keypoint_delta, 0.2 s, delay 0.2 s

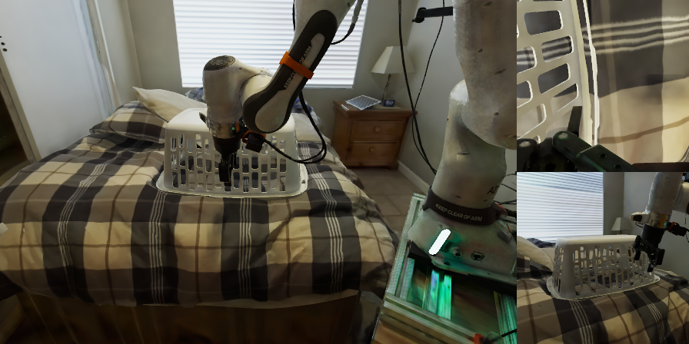R -77 380 721, 2 95 32, -10 32 -94, 83. Camera 566, 1 46 89, 100 -2 0

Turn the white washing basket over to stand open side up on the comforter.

R472554514498484516504501522
